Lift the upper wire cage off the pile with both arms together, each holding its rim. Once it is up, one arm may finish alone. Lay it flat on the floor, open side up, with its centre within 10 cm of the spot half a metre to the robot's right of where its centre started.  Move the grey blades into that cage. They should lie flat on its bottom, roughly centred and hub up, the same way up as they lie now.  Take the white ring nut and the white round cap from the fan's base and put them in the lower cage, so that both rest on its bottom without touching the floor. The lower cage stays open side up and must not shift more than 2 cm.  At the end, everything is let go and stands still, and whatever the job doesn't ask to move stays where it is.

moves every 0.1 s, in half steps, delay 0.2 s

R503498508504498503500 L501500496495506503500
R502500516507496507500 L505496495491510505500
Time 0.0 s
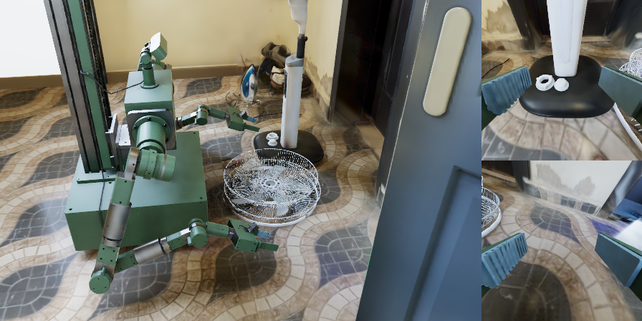C534 R530791547591538515526475407086e390783504 L519787749591538514515500401086e378795733

R507496535514490516495 L508494485482520512495
R511494552521484523495 L509494477475528519495
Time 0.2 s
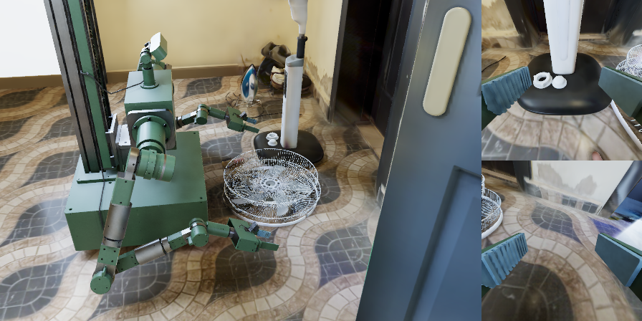C534 R530791549590540517528477407086e392784503 L519788748591540511512499401086e378795737

R516490569526482528489 L510490471470534526488
R517490579528482532491 L511492463465536533489
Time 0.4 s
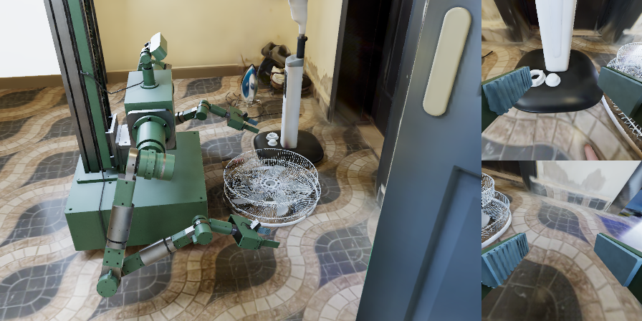C534 R530791552587544521531482407083e396785501 L520788747590544503507493400084e380794745

R518490586527486536485 L510492463466530539484
R519490590527490538487 L508494463467528544487
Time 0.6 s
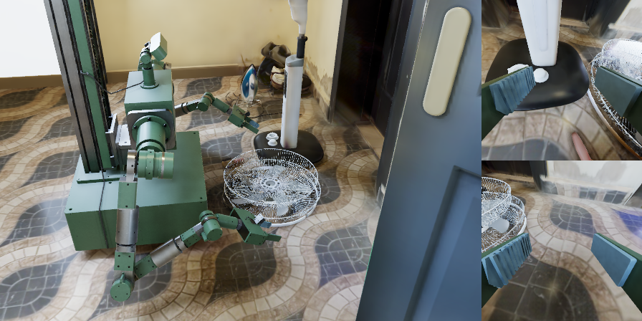C534 R532790561578552534541498409074e411788500 L520789741581555481493477403074e388787767

R518492596524494540485 L508494463471522546485
R516496595520498543489 L506494462472516551489
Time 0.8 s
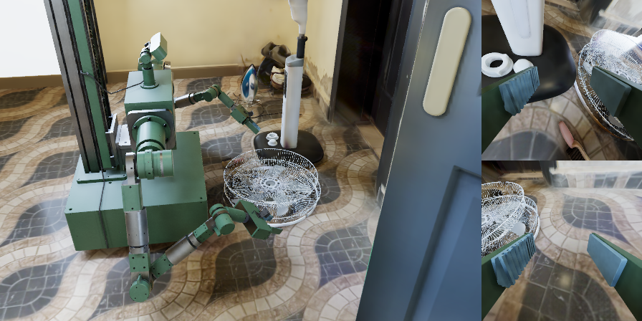C534 R534789570569559543544513411064e425792504 L521789737568564465487463408063e399779781

R514498597518502545491 L502494462476510555492
R514498599516504545494 L502492462480506556494
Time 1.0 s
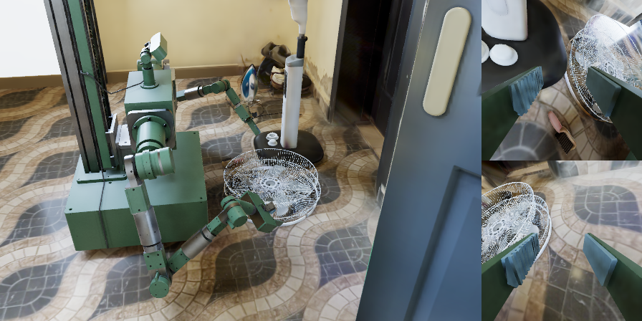C534 R535789580558565549542527414054e439795513 L521790732552571453488451414053e410773789

R511500589510506540500 L503494464483504550500
R509502578507506535500 L503494468485502544500
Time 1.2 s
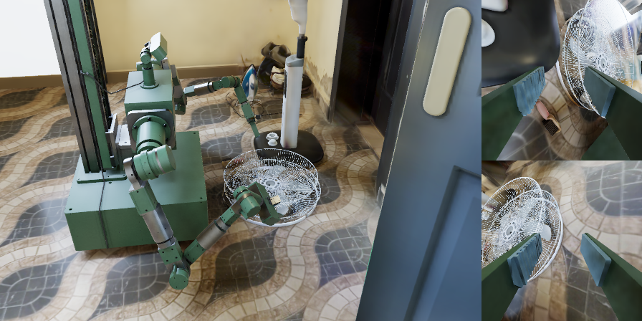C534 R537789590547571552535539415048e452795524 L520791728534576445498442419048e422768792

R504504553504504525500 L503492478491502531500
R503502535504502515500 L504492488495500518500
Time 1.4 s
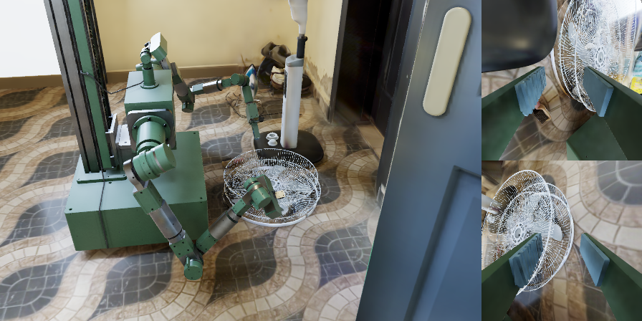C534 R538789599537576553527546416047e461794533 L519792725518578440508438422047e432766791

R500502516503502508500 L503492494497498508500
R499502506 L504494499
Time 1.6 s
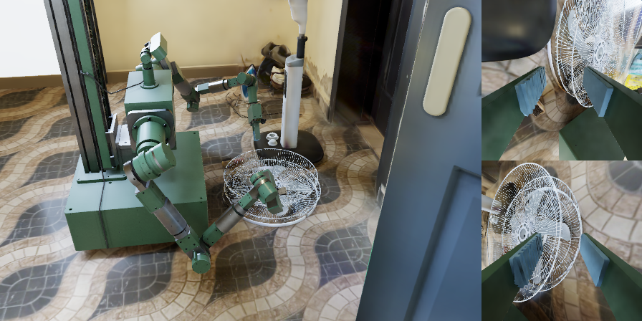C534 R538789603533577554523549416047e465793538 L519792723511578438514437423047e437764790

L506494501
L504494503
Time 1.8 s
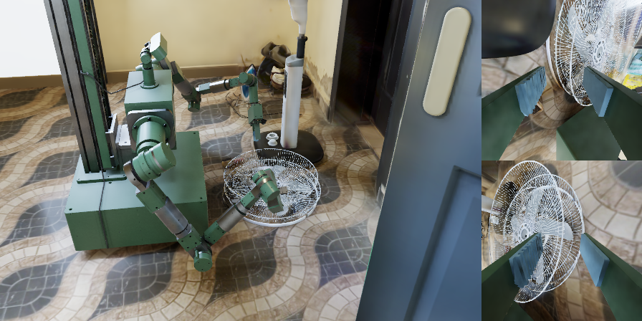C534 R538789605531578554521550416047e466792540 L519792722508578438516437424047e439764790

R498502502 L504494503
R498502502 L504494503
L502496500
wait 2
R504508503 L505504495
R509514505 L508510487
R516524513 L509522477
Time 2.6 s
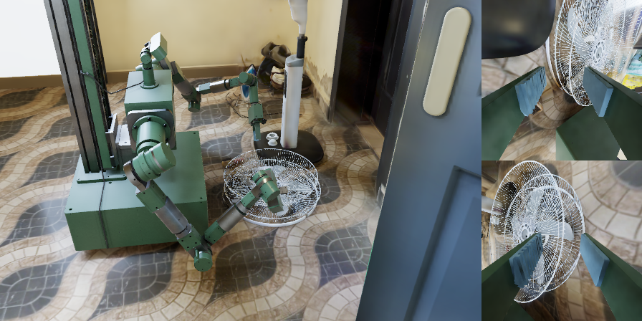C534 R538789605530578554521550416047e466792540 L519791722508577437516437424047e439764790

R520532517 L511532469
R519540521 L511540463
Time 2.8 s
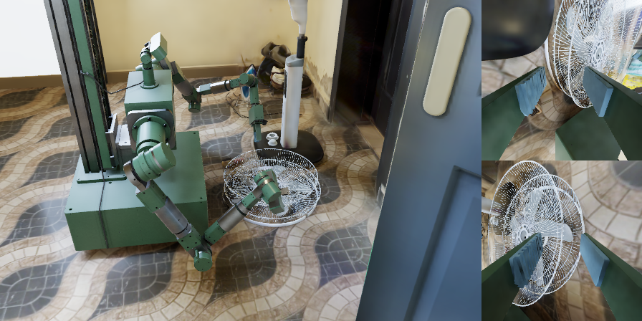C534 R540791606531578554520551416047e466792540 L520793720509577437516437424047e440765788

R519542525 L510542461
R515536524 L507538467
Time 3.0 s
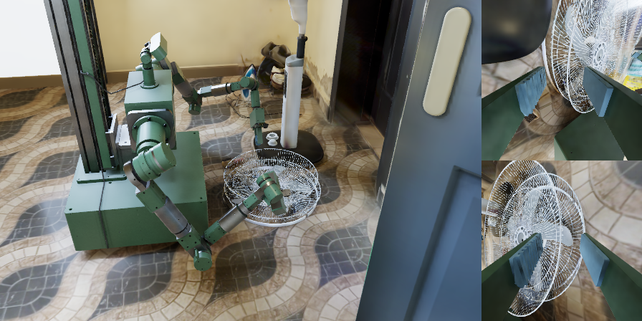C534 R542795608531578554520551416047e465793541 L522796717509577437516437424047e441767786

R511532522 L504532472
R508522515 L503522482
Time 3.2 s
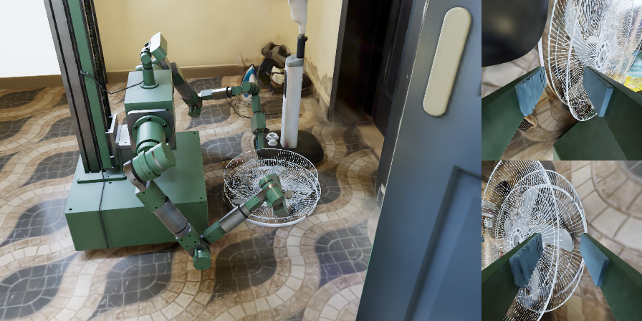C534 R544799610531578554520551416047e464793542 L523800713509577437516437424047e441769783

R505512509 L500514488
R501504504500500500460 L501506494500500500460
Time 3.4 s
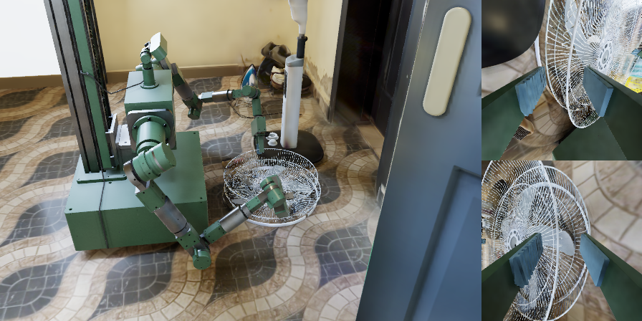C534 R546802612530578554520551416047e464793543 L523803711509577437516437424047e441771781

R500502502500500500460 L500502498500500500460
R500500500500500500469 L500500500500500500469
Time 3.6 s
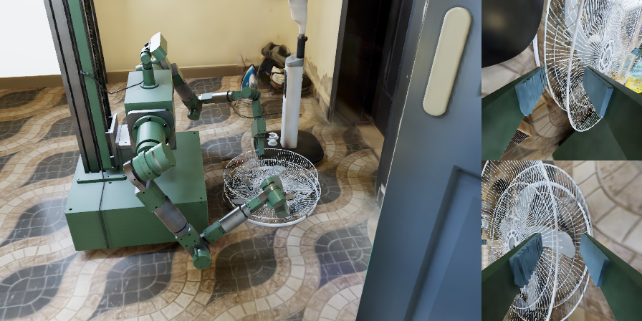C534 R546803613530578554520551416047e464793544 L523804710509577437516437424047e441772780

R500500500500500500489 L500500500500500500489
R500500500498500500493 L500500500500500500490
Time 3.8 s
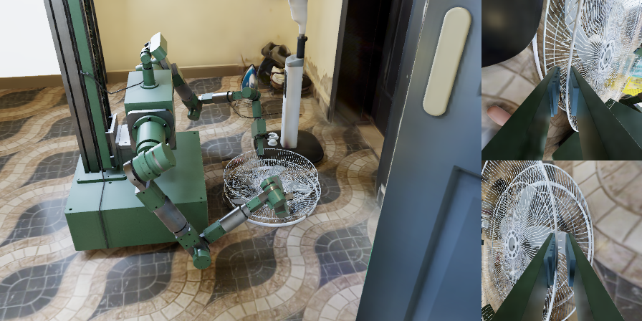C534 R546803613531578555520551416009e464793544 L523805709509577437516437424011e441772780

R500500500498500500493 L500500500500500500490
R500500500500500500493
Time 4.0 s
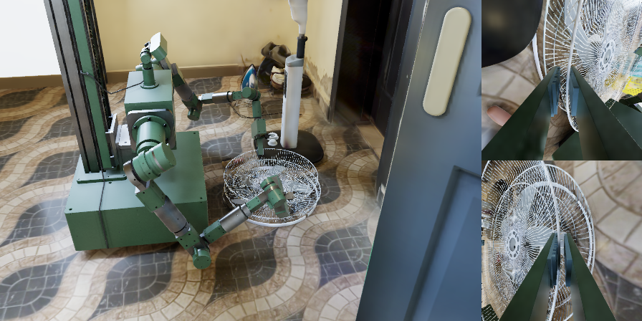C534 R546803614531578555520551416007e464793544 L523805709509577437516437424011e441772780

hold
hold
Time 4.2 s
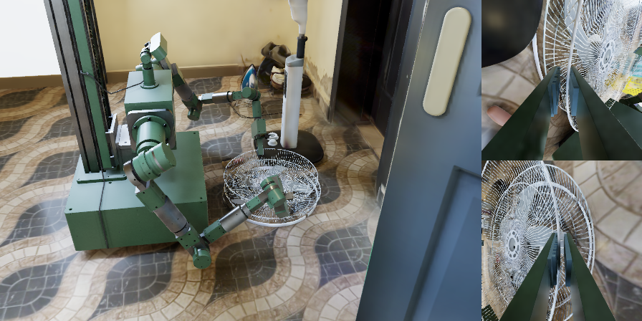C534 R546803614531578554520550416007e464793544 L523805709509577437516437424011e441772780

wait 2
R500494500 L500494500
R500488500 L500488500
R501476496 L501474496
R503464492 L503464492
R512460471 L516460472
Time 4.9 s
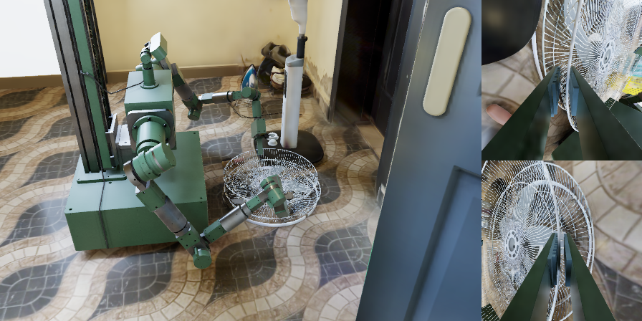C534 R545802613530579554520550416007e464793544 L523804709508578437516437424011e442771780

R521460451 L527460453500502500490
R532468422 L539466425
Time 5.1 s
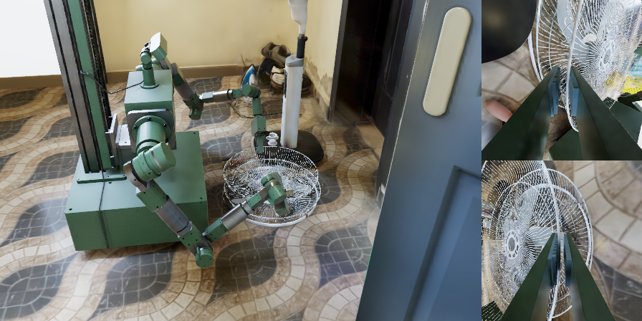C534 R546799612530579554520550416007e467792544 L523800708508578437516437424011e444771779

R539474403500502498494 L549474404500502498490
R543480389 L550480392500504498490
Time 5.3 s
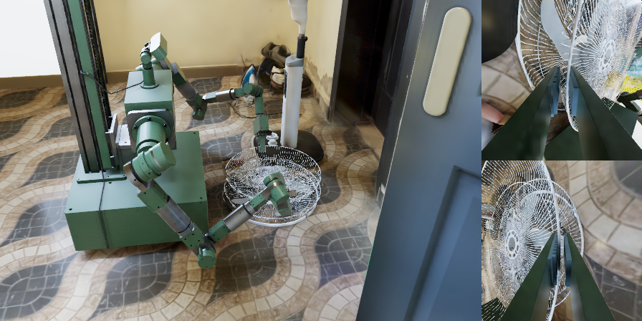C534 R549795606530579554520550416007e470791541 L526796701507578437516437424011e450770776

R541484389500504500493 L549480388
R535486386 L544482383
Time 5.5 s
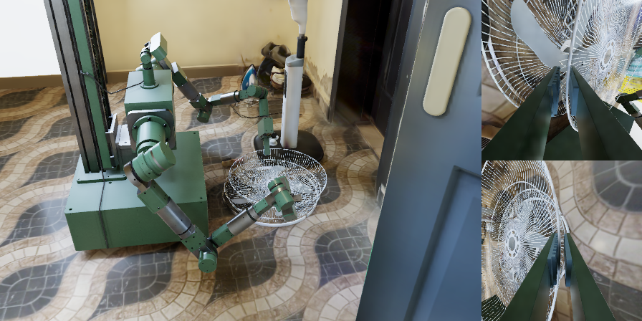C534 R553792595531578554519550416007e472789535 L531794691507578438515437424011e457770768

R533488384500504500493 L542484383498504500490
R530490379 L538486382
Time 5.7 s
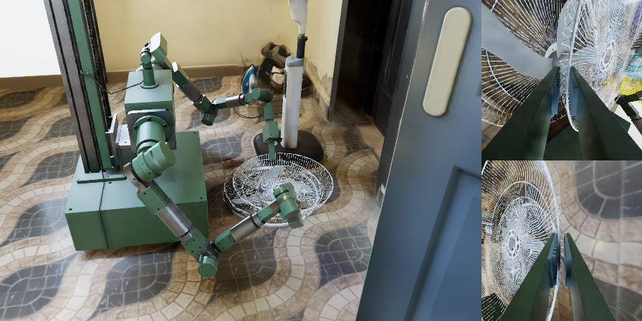C534 R557791583531578554519550416007e475788528 L536792679507578438514437423011e465769760

R526490378500504500493 L534488380
R518494377 L528494379500502500490
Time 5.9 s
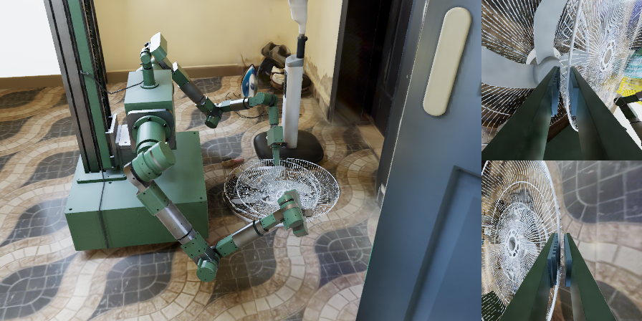C534 R560790570532578553518550415007e476786522 L541791667506578437513437423011e471768750

R514498377500506500493 L524494378500504500490
R508502376 L516498377
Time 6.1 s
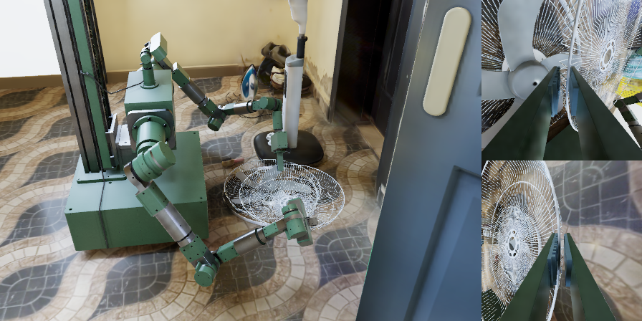C534 R563789558532578553517550415007e476784515 L544791654506578437512437423011e475766741

R502506379 L510502376500502500490
R496508376500504500493 L506506378500504500490
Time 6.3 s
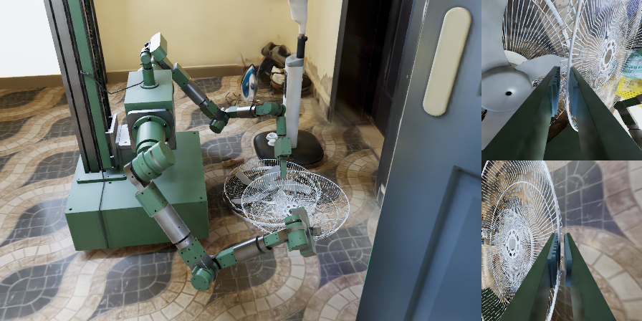C534 R564789545533578552516550415007e476782508 L547791642505578437511437423010e479764731

R492510376 L502508377
R488512375500504500493 L498508378
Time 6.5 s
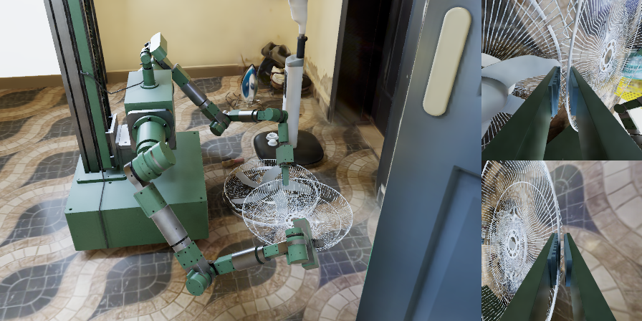C534 R564790532533578552515550415007e474780501 L548792629504578438511437423010e481762721

R486514377 L494510378498502500490e513462423
R484520388500504500493 L493518386e514458431
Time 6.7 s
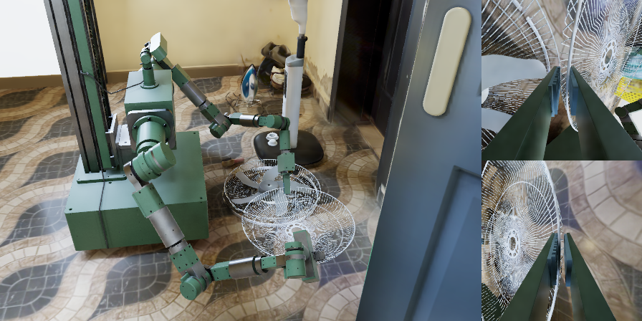C534 R563791519534578552515550415007e471778494 L548793616504578438510438422010e483759711

R484526392 L493522394500504500490
R488544419 L494540420
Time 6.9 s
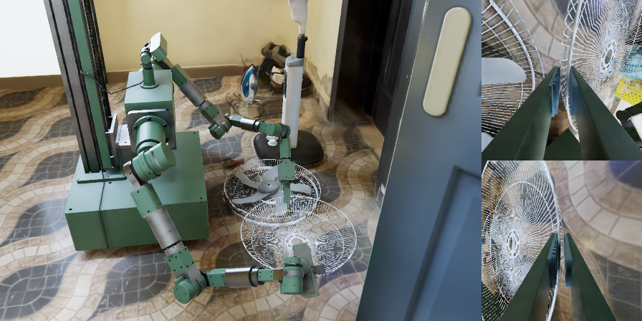C534 R562792509534578552514550415007e469776490 L547795606503578437509437423010e483757705

R490558442500502500493 L494554443
R494566471 L494566471
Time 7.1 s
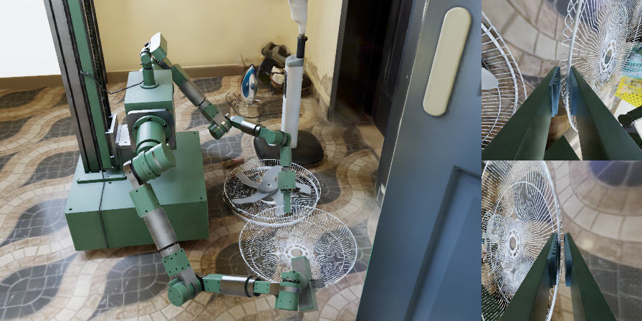C534 R560796496535578551513550415007e465775484 L546798593502578437508437422010e484752695

R498574490 L498570488e496502489
R500562498 L498562498e499500496
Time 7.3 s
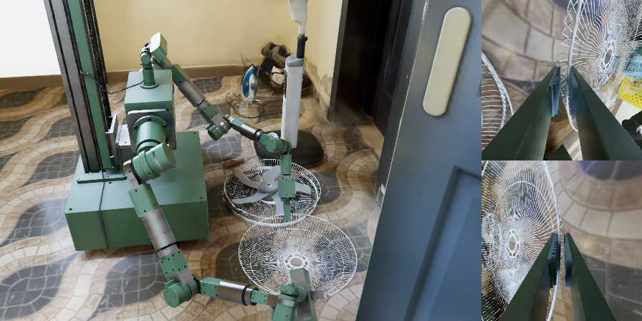C534 R559803491535578551513550414007e463775483 L546805589502578437508437422010e483751691

R500550500 L500550500
R500532500 L500532498
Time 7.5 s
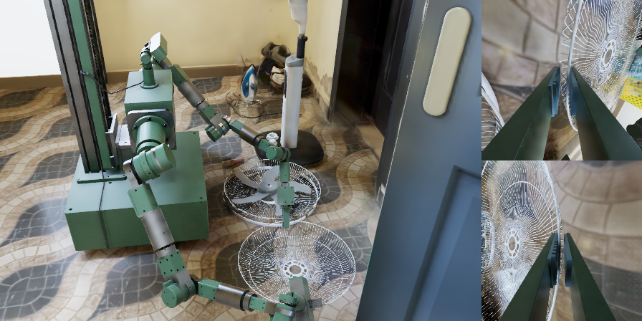C534 R559811490535578551513550414007e461776484 L546812588502578437508437422010e482751689

R500520500 L500520498
R500508500 L500508500
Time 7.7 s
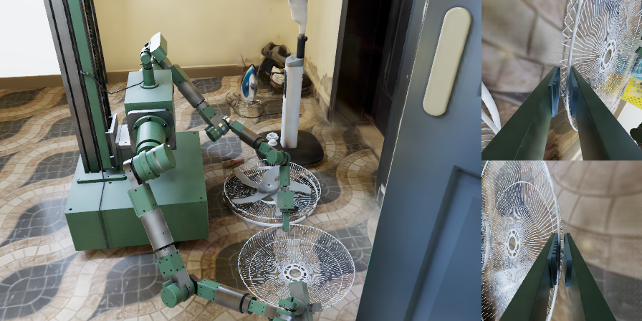C534 R559815490535578551513550415007e460777485 L546817588502578437508437422010e482751688

hold
hold
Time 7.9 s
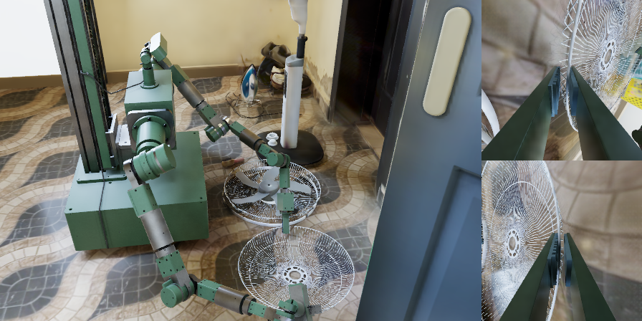C534 R559817490535578551513550414007e460777485 L546819588502578437508437422010e482751688

hold
hold
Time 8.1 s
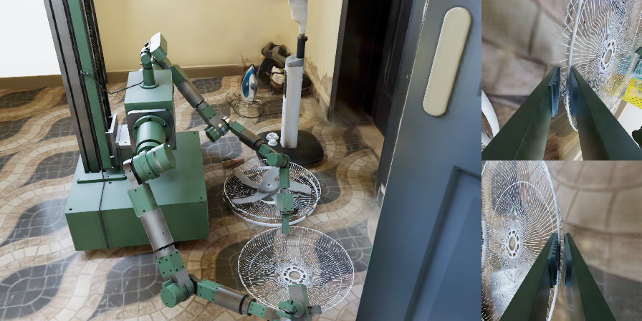C534 R559817490535578551513550414007e460777485 L546819588502578438508438422010e482751688

R500500500500502500527 L500500498500500500524
R500500500500502500527 L500500498500500500524
R500500500500500500516 L500500500500500498514
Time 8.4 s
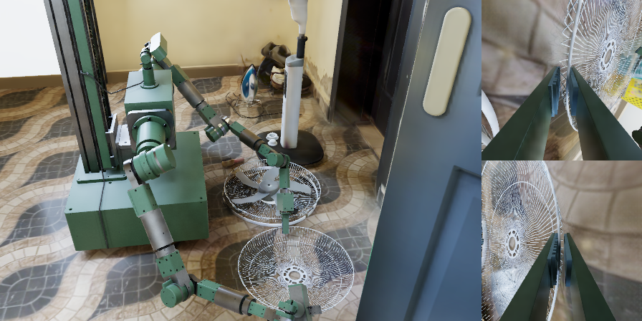C534 R559817490535578551512550414012e460777485 L546819588502578437508437422015e482751688

hold
hold
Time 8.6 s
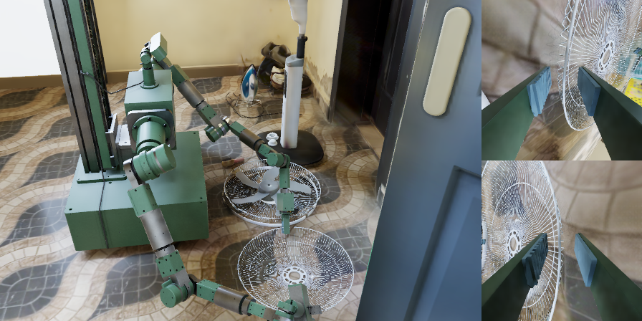C534 R559817490536578551512550414034e460777485 L546818588502578437508437423034e482751688

hold
R498494498 L499492506
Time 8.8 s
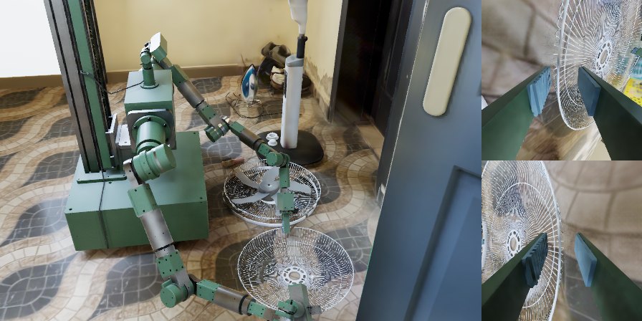C534 R559817490536578551512550414034e460777485 L546818587503578437508437423034e482751688

R497486493 L501484510
R492472487 L501470518
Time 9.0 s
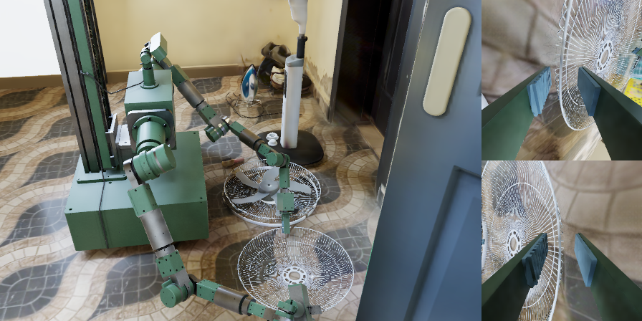C534 R559817490536578551512550414034e460777485 L546817587503578437508437423034e482751688

R487458482 L498458526
R485448490498494498500 L496446544503502496500
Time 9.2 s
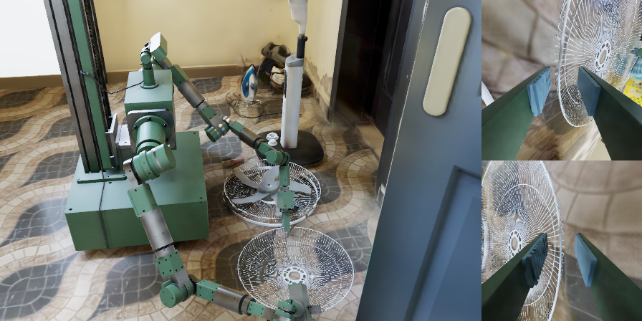C534 R558815489536578551512550414034e460777484 L546815589503578437508437423034e482752690

R484444500497488495500 L494436556507506495500
R486448528491478493500 L491442577512508490500
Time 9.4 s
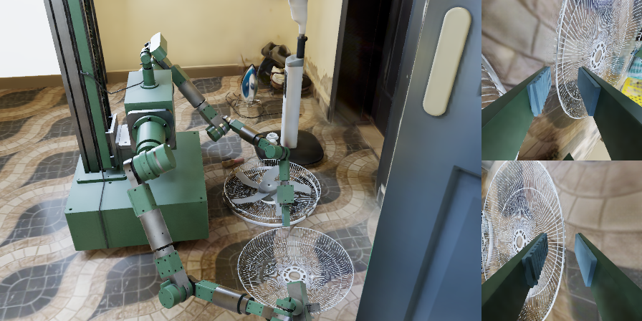C534 R557810488536578551513550414034e459776483 L546810592503578437507437423034e483754695

R486456555488470488500 L487444591514510484500
R489468577486464486500 L483456603517514482505
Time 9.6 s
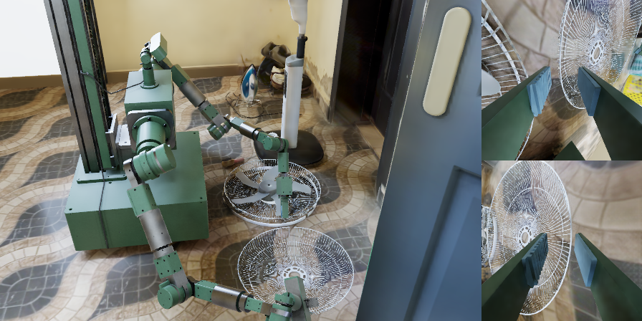C534 R555804489534579552519548414034e459775481 L544803598503579439504439421034e484755701

R490478594486462486500 L483468617519514483505
R491484602488464486508 L484476621516512484508e483530572
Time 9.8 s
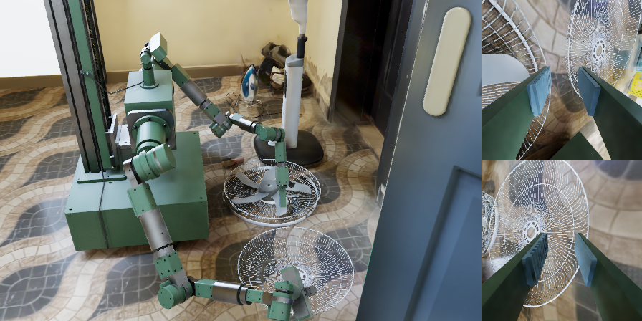C534 R553800495532580551532542415034e459775481 L543797608505582444497444417035e485756710

R489486603490466488508 L484480621514512486507e474536565
R488490605489468490508 L482488621512510490508
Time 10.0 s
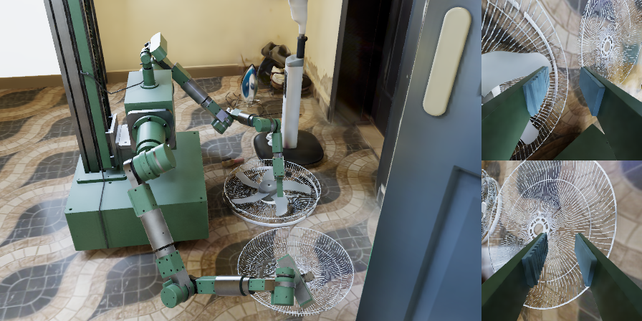C534 R552798505529581551545536418036e460776484 L541794621508586449489450414040e485757719

R490490606490470488506 L486488623510510489506
R490492606492472489507 L486490625510510489508
